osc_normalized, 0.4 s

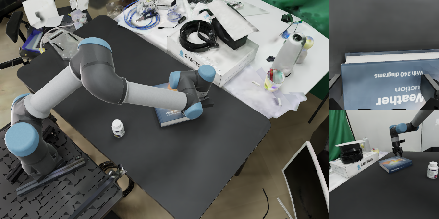R 667 -312 46, -16 9 -98, -83 52 18, 85. Camera -21 -758 1310, 40 37 -84, 67 -74 -1

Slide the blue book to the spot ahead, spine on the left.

[-0.175, 0.030, 0.000, 0.000, -0.003, -0.157, -1.00]
